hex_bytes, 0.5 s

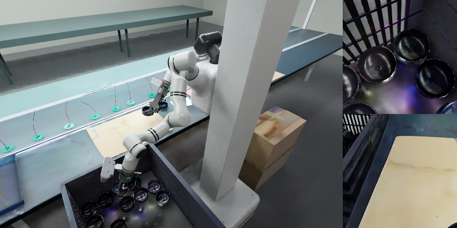R -122 708 941, -45 77 -46, -72 0 70, 5. L -241 831 480, -34 94 -4, -10 0 99, 3. Camera 790, 0 60 80, 100 0 0

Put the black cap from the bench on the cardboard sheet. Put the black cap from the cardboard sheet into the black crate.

7957FC87E800800800FFF85493190D800800800FFF
